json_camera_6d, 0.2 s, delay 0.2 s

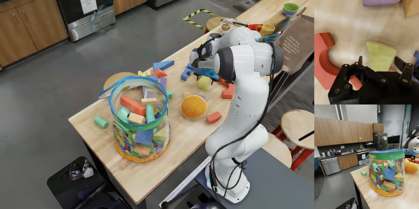R 292 -137 1391, -1 62 79, -91 -32 25, 84. Camera 1031, 0 -62 -79
{"arm": {"position": [0.292, -0.137, 1.391], "rotation": [-0.404, 0.718, -0.567, -0.915, -0.321, 0.246], "gripper": 0.084}}

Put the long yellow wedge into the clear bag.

{"arm": {"position": [0.288, -0.134, 1.394], "rotation": [-0.417, 0.714, -0.562, -0.909, -0.330, 0.256], "gripper": 0.084}}
